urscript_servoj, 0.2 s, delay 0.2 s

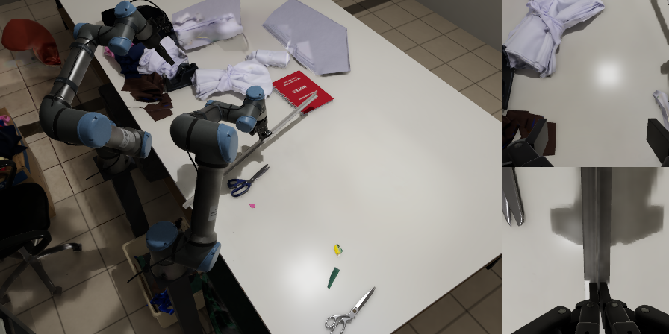R joints -51 -122 -89 -51 86 -155, 636 18 82, 14 3 -99, -22 97 -1, 4. L joints -45 -54 -111 -86 71 41, 371 363 418, 46 -2 -89, 0 -100 2, 88. Camera -142 -1137 1566, 33 54 -77, 85 -53 0
servoj([-0.8896, -2.1354, -1.5565, -0.8940, 1.5028, -2.7036]) # right
rq_move(245) # right
servoj([-0.7875, -0.9419, -1.9433, -1.4926, 1.2320, 0.7094]) # left
rq_move(0) # left

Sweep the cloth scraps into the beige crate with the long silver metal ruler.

servoj([-0.9346, -2.1221, -1.4909, -0.9785, 1.4862, -2.5558]) # right
rq_move(255) # right
